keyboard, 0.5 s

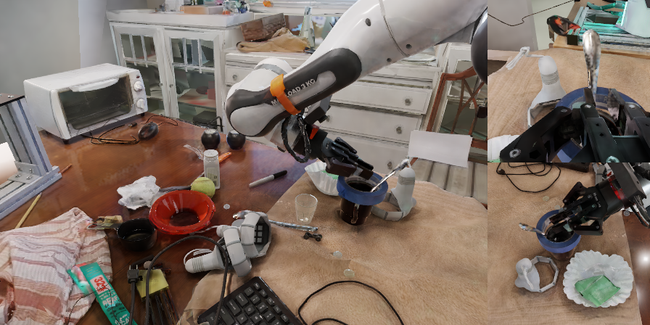R 267 366 591, 87 38 -30, -33 1 -94, 22. Camera 511, -1 50 87, 100 1 0

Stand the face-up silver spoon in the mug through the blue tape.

> a26 r53 w9 i3 j11 z48
